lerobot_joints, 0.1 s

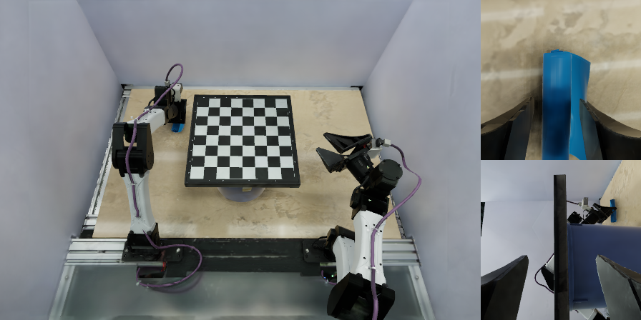R joints -22 39 24 16 -51 91, 266 -244 287, 88 48 0, 0 0 -100, 77. L joints -1 130 93 -10 3 3, 561 284 20, 67 -7 -74, -11 -99 0, 49. Camera -157 16 958, 48 -1 -88, 0 -100 1
{"right_j1.pos": -22.3, "right_j2.pos": 39.2, "right_j3.pos": 24.2, "right_j4.pos": 16.1, "right_j5.pos": -50.9, "right_j6.pos": 90.7, "right_grip.pos": 90, "left_j1.pos": -1.3, "left_j2.pos": 130.3, "left_j3.pos": 93.2, "left_j4.pos": -9.7, "left_j5.pos": 3.0, "left_j6.pos": 3.1, "left_grip.pos": 57}

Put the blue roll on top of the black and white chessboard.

{"right_j1.pos": -22.3, "right_j2.pos": 39.2, "right_j3.pos": 24.2, "right_j4.pos": 16.1, "right_j5.pos": -50.9, "right_j6.pos": 90.7, "right_grip.pos": 90, "left_j1.pos": -1.5, "left_j2.pos": 131.0, "left_j3.pos": 93.0, "left_j4.pos": -8.0, "left_j5.pos": 3.5, "left_j6.pos": 3.7, "left_grip.pos": 56}
